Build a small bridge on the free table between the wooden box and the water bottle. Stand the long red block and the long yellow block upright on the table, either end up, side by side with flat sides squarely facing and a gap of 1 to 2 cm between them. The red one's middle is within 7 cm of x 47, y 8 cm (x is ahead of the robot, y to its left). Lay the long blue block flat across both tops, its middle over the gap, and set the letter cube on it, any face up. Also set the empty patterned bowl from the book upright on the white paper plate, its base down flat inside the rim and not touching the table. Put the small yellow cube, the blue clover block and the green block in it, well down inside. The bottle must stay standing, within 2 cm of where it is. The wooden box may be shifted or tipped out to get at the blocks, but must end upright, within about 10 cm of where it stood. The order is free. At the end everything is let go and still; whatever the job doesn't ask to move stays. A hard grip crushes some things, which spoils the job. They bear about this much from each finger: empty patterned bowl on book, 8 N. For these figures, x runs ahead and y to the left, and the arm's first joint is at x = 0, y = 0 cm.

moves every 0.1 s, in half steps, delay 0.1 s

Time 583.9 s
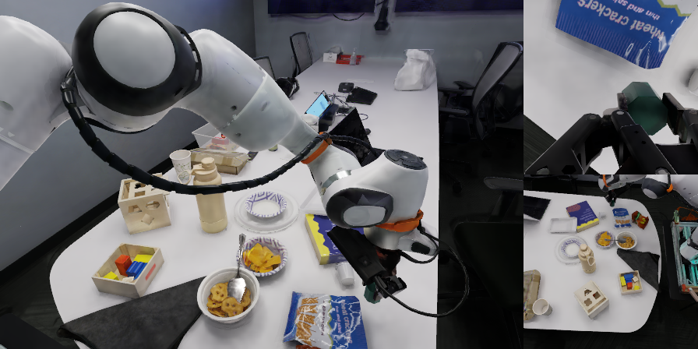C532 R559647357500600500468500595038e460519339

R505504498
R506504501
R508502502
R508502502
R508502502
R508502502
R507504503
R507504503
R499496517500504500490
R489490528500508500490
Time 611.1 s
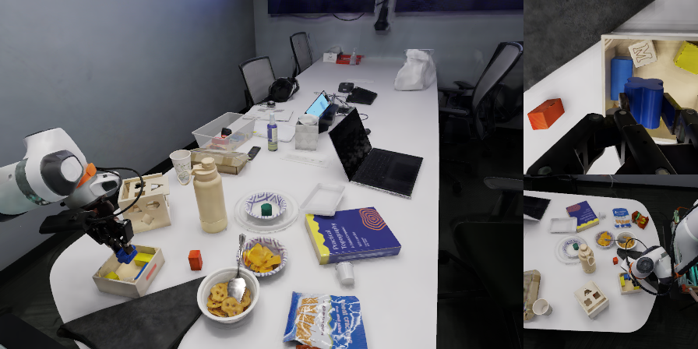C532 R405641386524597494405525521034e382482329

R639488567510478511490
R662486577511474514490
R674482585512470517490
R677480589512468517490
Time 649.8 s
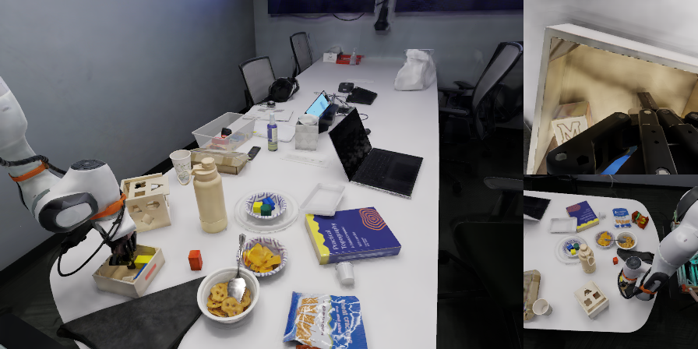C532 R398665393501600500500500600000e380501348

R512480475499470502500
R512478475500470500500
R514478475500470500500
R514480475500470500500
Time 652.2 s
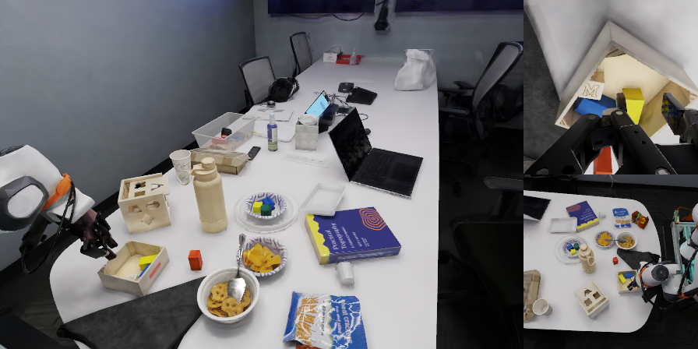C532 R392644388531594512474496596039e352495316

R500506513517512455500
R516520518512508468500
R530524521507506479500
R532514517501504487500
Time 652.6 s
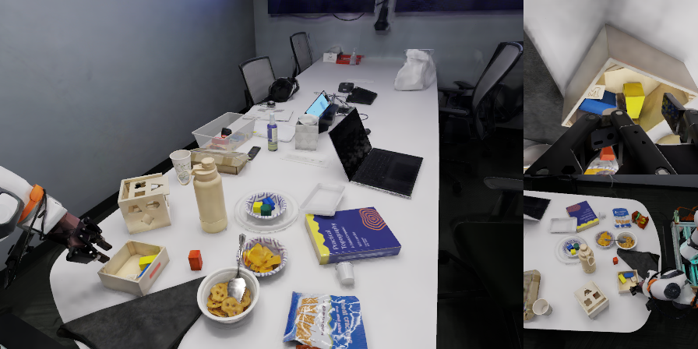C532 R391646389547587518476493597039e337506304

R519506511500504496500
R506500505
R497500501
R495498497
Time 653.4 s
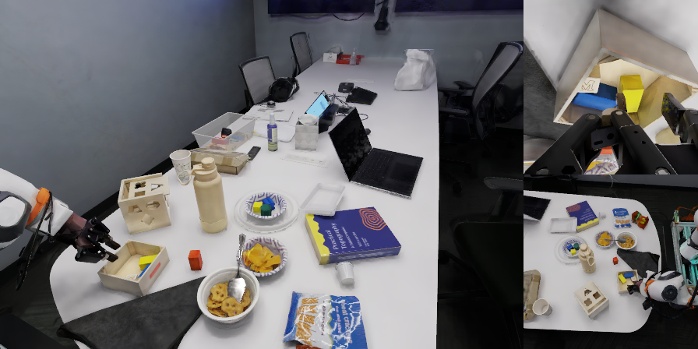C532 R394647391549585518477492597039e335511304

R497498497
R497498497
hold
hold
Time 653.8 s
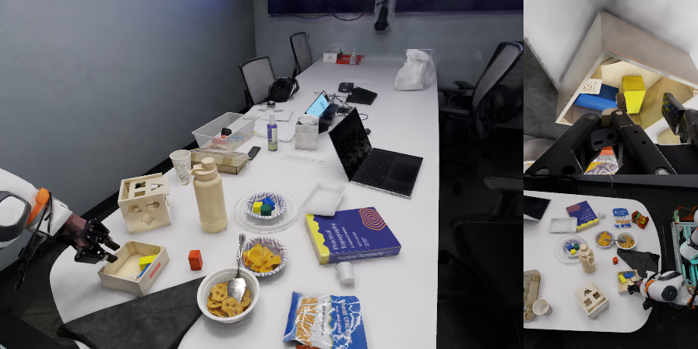C532 R393647390549585517478493597039e335511305

hold
hold
hold
hold
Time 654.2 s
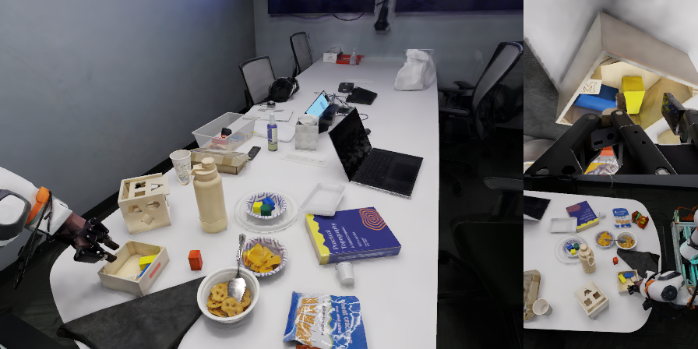C532 R393647390548586517478493597039e336510305

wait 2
R514504504496500498500
R524510509495502497500
R534520516494504499500
R540532523494504499500
R534538522
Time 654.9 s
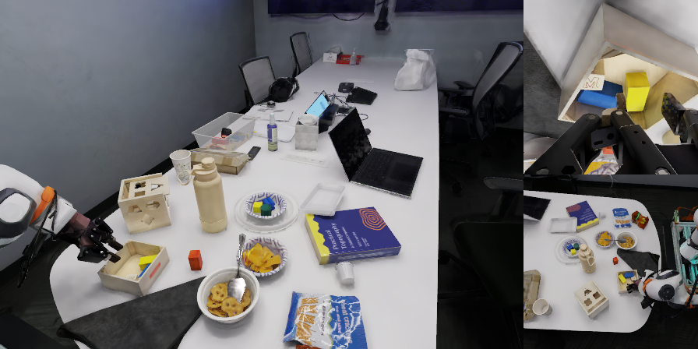C532 R397648391549586514481495598039e337510309

R526540521
R515530516499494497500
R507522514500492496500
R501516512502492496500
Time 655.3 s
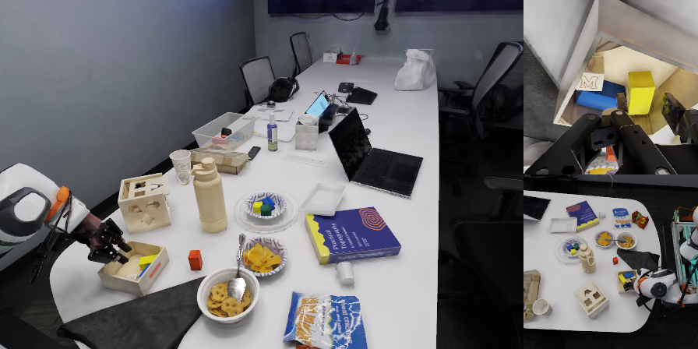C532 R400651392548587510484497599039e338511314

R501514512502492496500
R504512511503492495500
R506510511503492495500
R513522515503494495500
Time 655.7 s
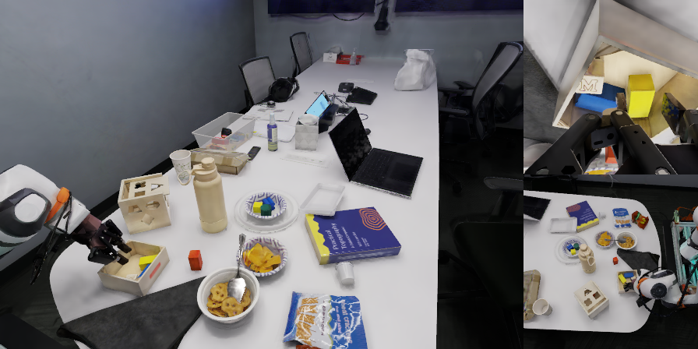C532 R400652392548587511482498598039e338512315

R520534514503496497500
R527546513
R534554513
R531550514
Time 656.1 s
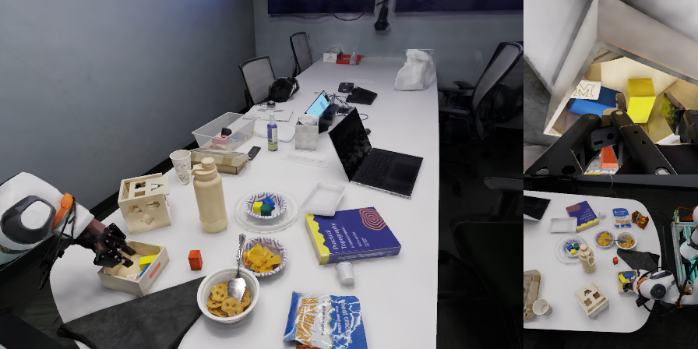C532 R402656393550586512480498598039e338516318

R526542514
R514528513502500501461
R504522500499502502461
R503522493497502501464
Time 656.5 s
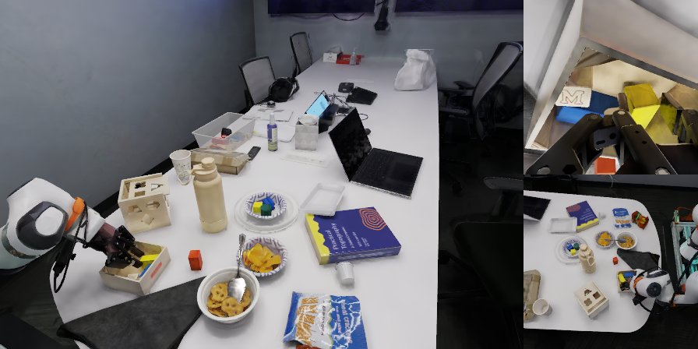C532 R405660396549586514479495598033e339519323

R505522485496502500471
R505522485496502500471
R503522484496504500472
R503510475496504500474
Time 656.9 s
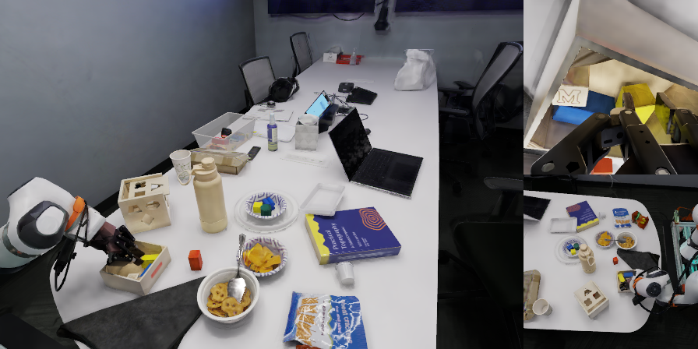C532 R405660397549586515479495598026e339519324

R500498467496504500475
R494468464496504500476
R491440463496504500477
R488420464497504501484
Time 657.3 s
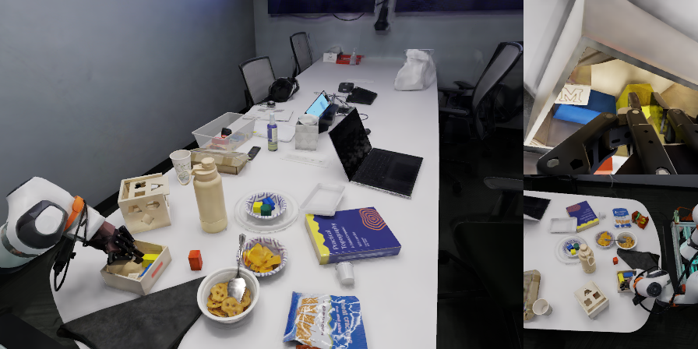C532 R405659396550585515478496597012e339518322

R481406465497504503493
R479418464496506505500
R482434463495506506500
R488458464493504506500
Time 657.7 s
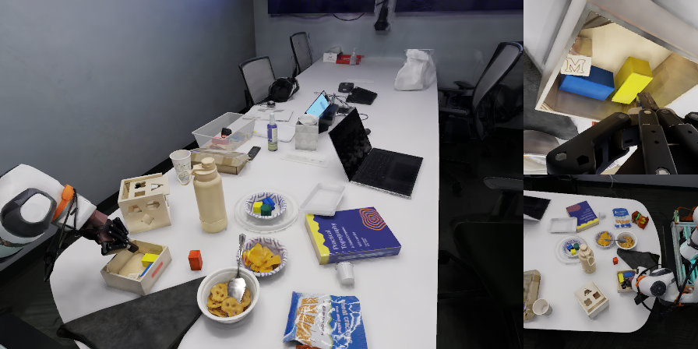C532 R404648396551585516478495597000e337513315

R495474467494504504500
R498484471494504504500
R498486475495504502500
R498488477495502502500
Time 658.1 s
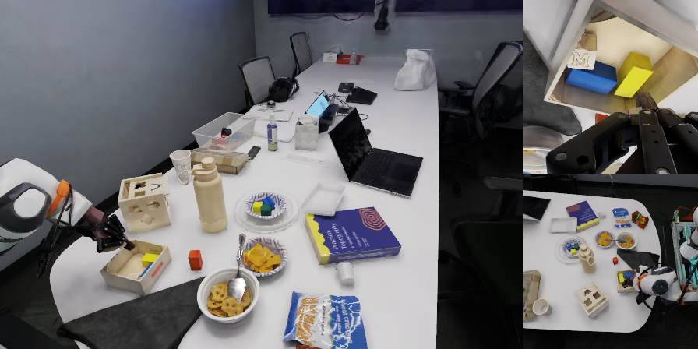C532 R403645395550585515479495598000e338510312

R495488478495502502500
R494488480
R494490484
R495494491
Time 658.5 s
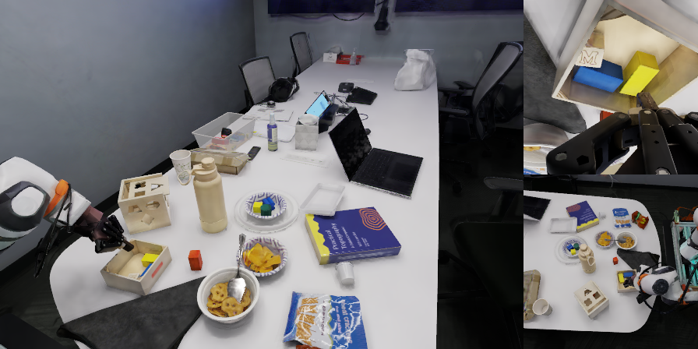C532 R403644392550586513479497598000e338509311

R497498497
hold
R503502503
R503502503
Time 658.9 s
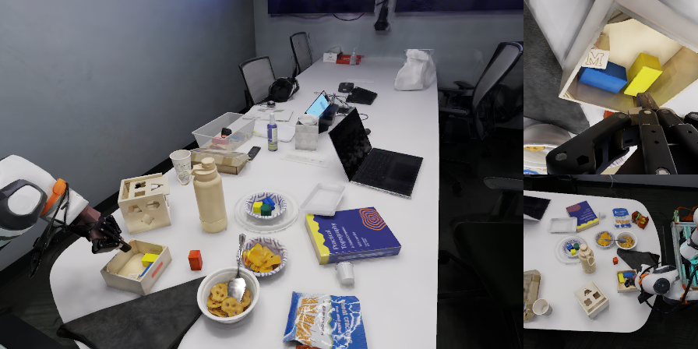C532 R403644391549586513480497598000e340507311

R503502503
R503502503
R503502503
R503502503
R503502503
R503502503
R504502506500506509500
R505504509499512517500
R504504511497522534500
R497504516496530551500
R488502521497534565500
R483494527498534572500
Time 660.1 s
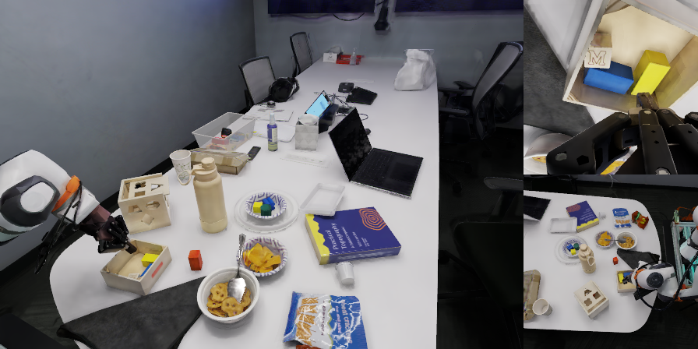C532 R407646391539592505494497600000e349501320

R478486529499532570500
R474482528500530566500
R470490521502522552500
R468502516502514538500
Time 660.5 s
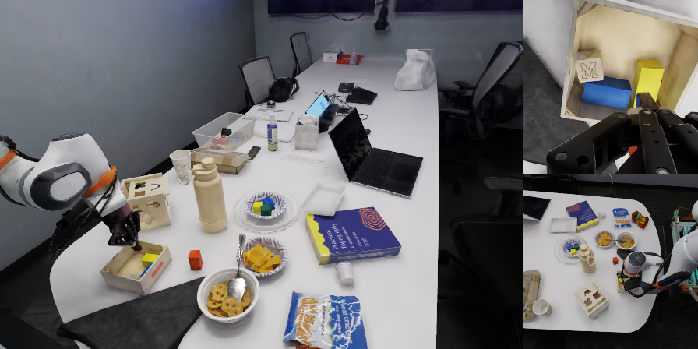C532 R408645394511599499512499599000e369491332

R469506510502506525500
R471508506500500513500
R474506503500498509500
R478504505501498507500
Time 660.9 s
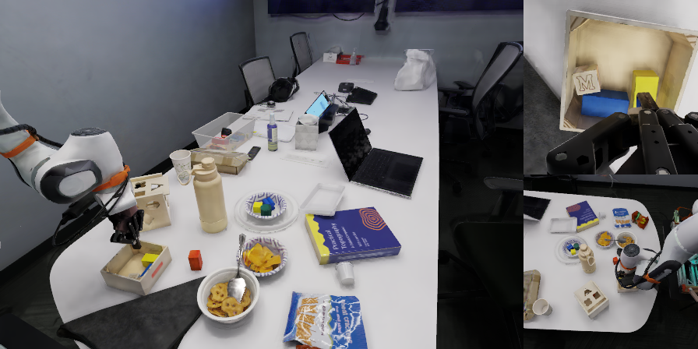C532 R406646394503600499515501599000e376489334

R484502506502500505500
R487502505502500505500
R491500505
R494500504
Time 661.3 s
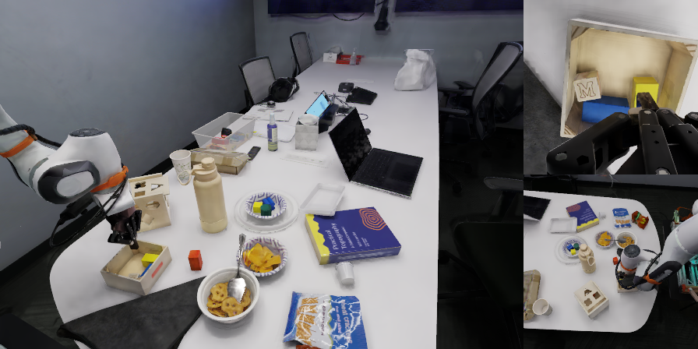C532 R404646395501600499515500599000e375489334

hold
hold
hold
hold
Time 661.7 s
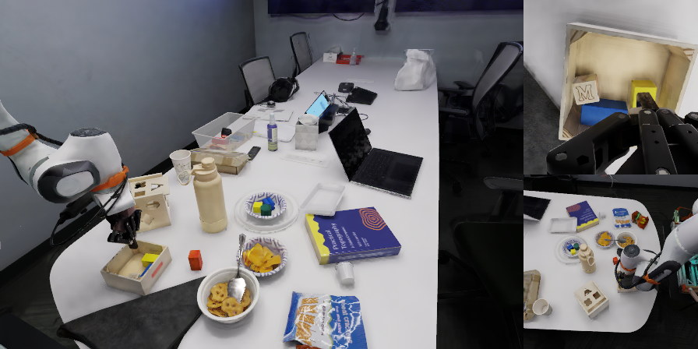C532 R404646395501600500515500599000e376489335

hold
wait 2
R490512498
R481526498
R478548499
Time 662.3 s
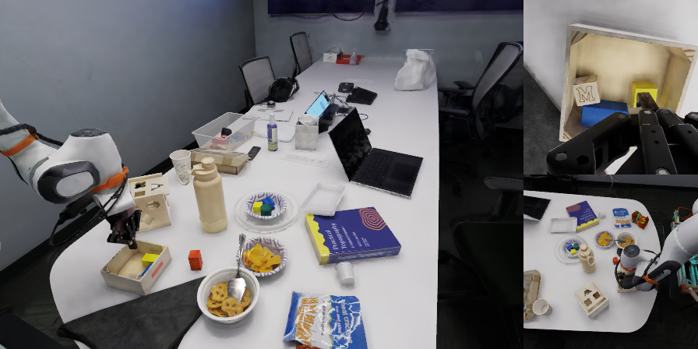C532 R403646395500600499515501599000e376489335

R484566501
R500568504
R515564507502498492500
R520546509502498492500
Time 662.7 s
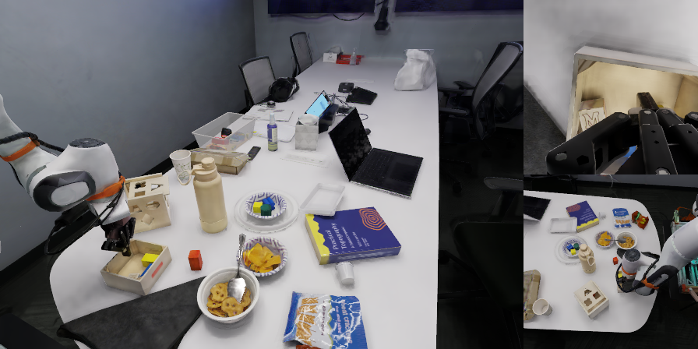C532 R398653394497600498515502599000e375493338

R519528511503498493500
R517516510503498493500
R514510509505500494500
R513508506503500493500
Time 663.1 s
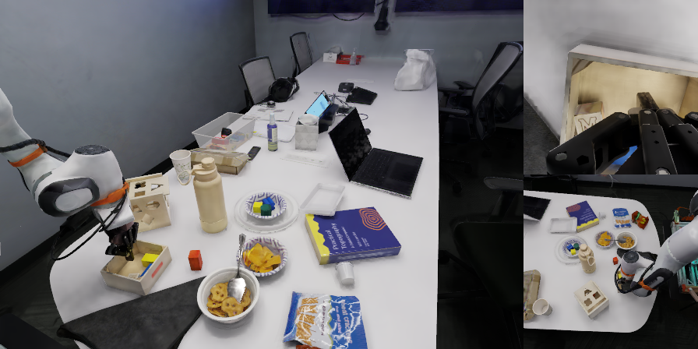C532 R399657394497600498514502599000e375496341

R514508504503500493500
R512520503503498493500
R509530504
R505536503
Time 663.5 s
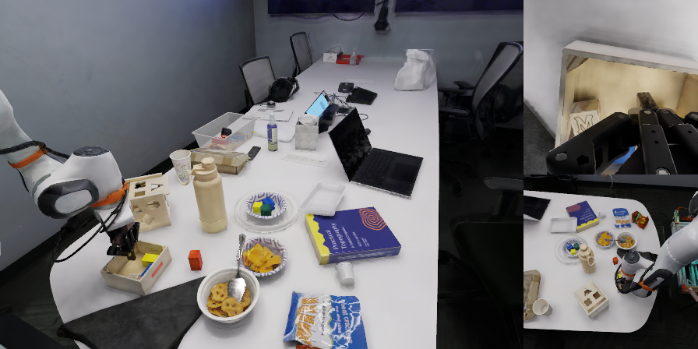C532 R400658395499600500514500599000e375497342

R505536504
R506526505
R504514506
R512506503
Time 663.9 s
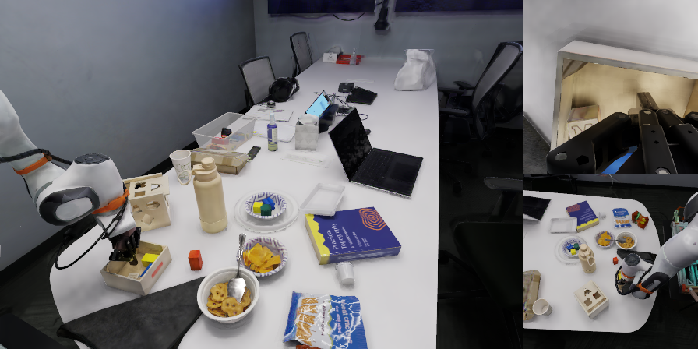C532 R400662394500600500514500599000e375500345

R520500500
R520500494500494500500
R519498491500488500500
R515498487500484500500
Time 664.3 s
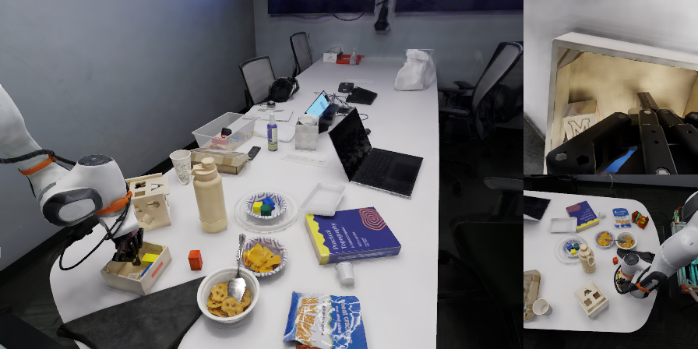C532 R402663395500600500512500599000e376501346

R509498485500482500500
R508496482500482500500
R509494480500480500500
R510492478500480500500
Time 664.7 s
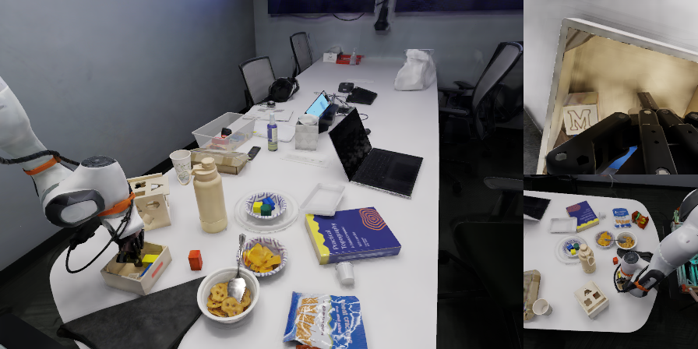C532 R404664394500600500503500600000e378501347

R510492478500480500500
R510490478500482500500
R510488478500484500500
R508486482500490500500
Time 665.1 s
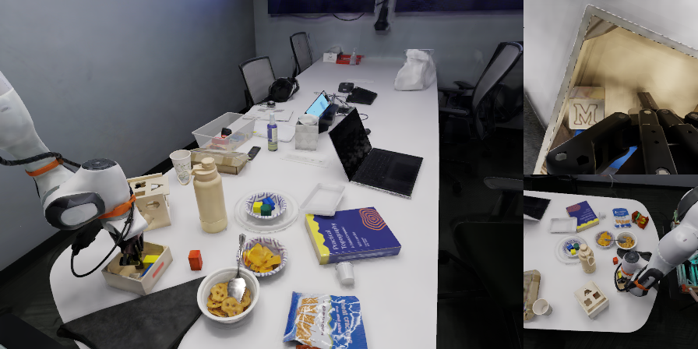C532 R405664392500600500493500600000e379501348

R505484485
R493478486
R484472486
R478468485
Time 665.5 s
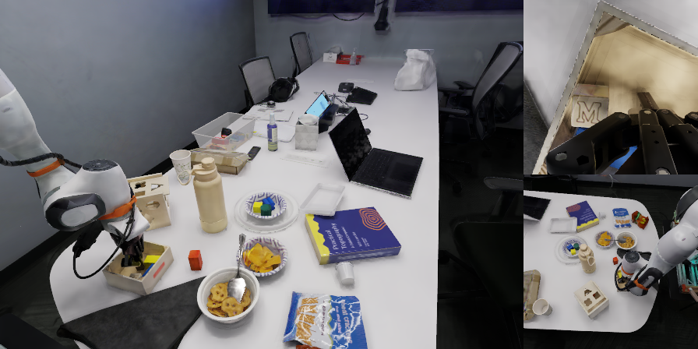C532 R405665392500600500490500600000e380501348

R474464484
R479468484
R486472483
R493478481
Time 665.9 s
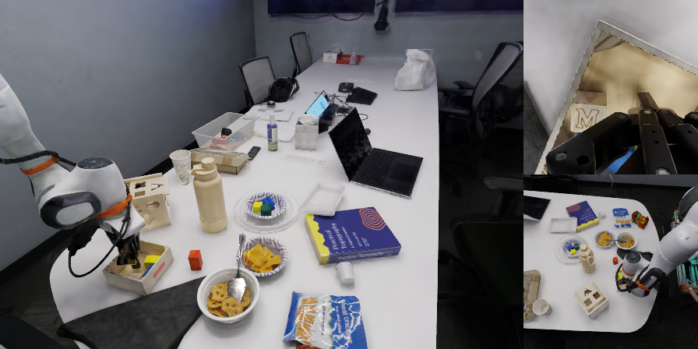C532 R402663392499600501489499599000e379499346

R499480484
R500482485
R500482487
R498486490
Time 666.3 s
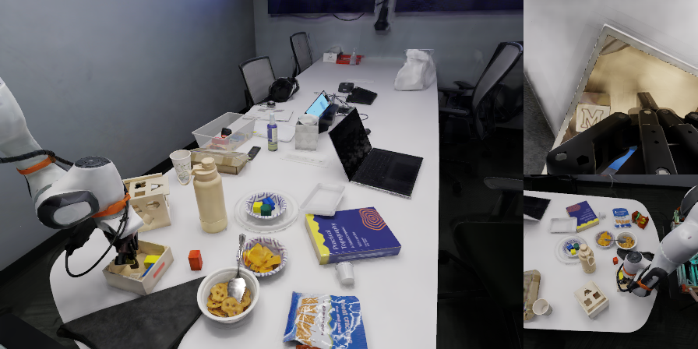C532 R402661391500600500490500599000e379498345

R498492495
hold
hold
R502504501
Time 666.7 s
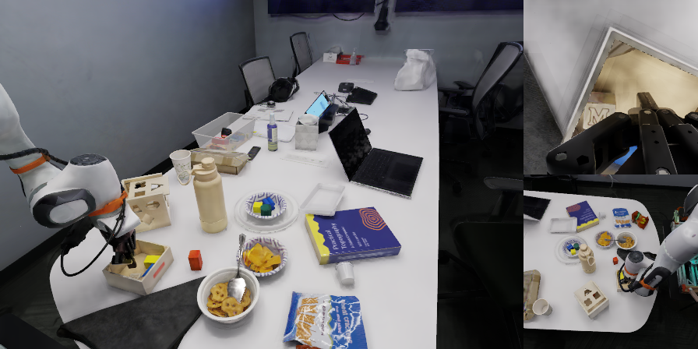C532 R402660390500600500490500599000e379497344

R501504503
R501504503
R499504502
R499504502
R499504502
R499504502
R499504502
R496504505500508500500
R492504507500516500500
R486504511500526500500
R480504515500534500500
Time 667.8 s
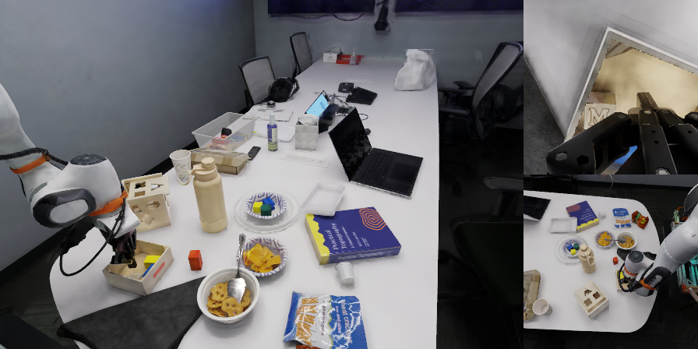C532 R402659390500600500495500600000e378496343

R475504517500538500500
R474506519498540499500
R476508520498540499500
R477508520498540499500
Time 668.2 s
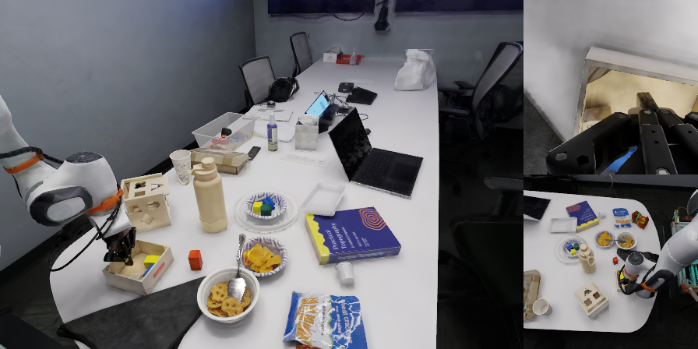C532 R398659392500600500514500599000e375497342

R473510520500530500500
R467510520500520500500
R460510519500512500500
R458508518497506501500
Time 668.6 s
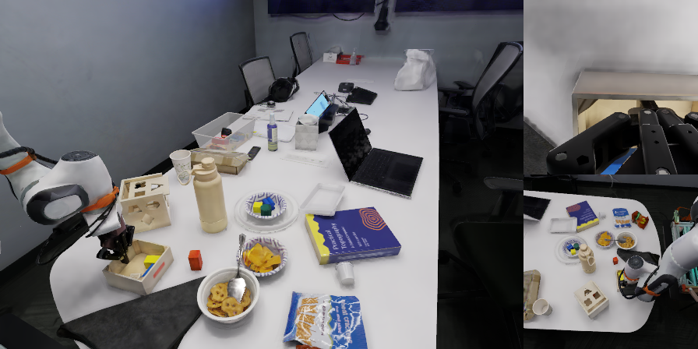C532 R394659394500600501529499596000e371498341

R458508520
R456508519
R460508519
R464508516
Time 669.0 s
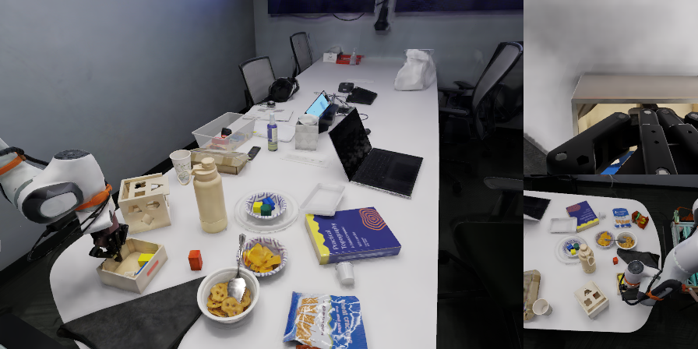C532 R388659396500600500530500595000e368499340

R474508512
R484508510
R500494504
R513482501
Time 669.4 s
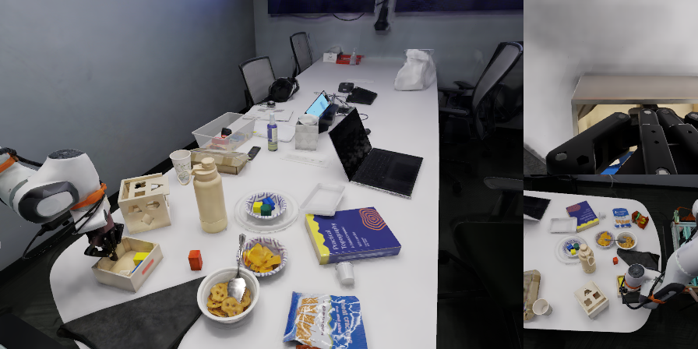C532 R385659397500600500530500595000e367499339

R513454501
R506428496
R498414490501492489540
R490412484502484477540
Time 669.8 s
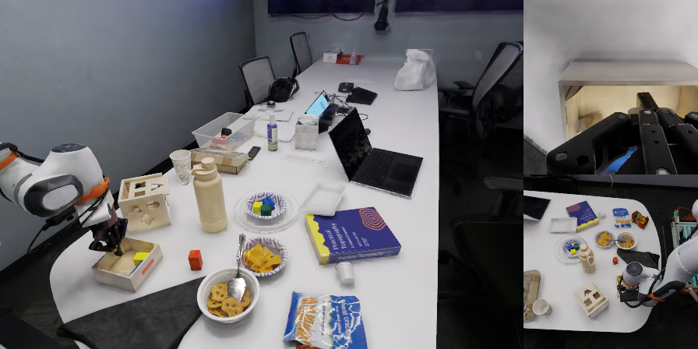C532 R390653399504600500529499596003e365497334

R484428477502474457540
R483450475502466444531
R490468478503464437522
R501480487504464434513
